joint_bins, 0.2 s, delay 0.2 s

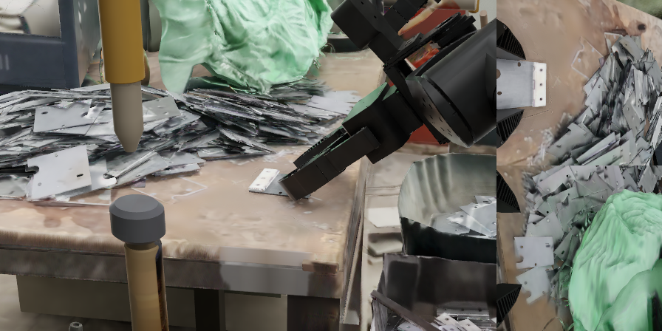R joints -38 -56 43 -118 -109 39 -65, 504 -215 109, 65 2 -76, 3 -100 0, 76. L joints -25 21 -47 -103 66 34 65, 529 50 11, 77 1 -64, 2 -100 0, 57. Camera 254 887 387, 34 -86 -38, -93 -36 -2

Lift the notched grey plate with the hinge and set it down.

128 128 128 128 128 128 128 205 127 128 130 124 131 131 132 115
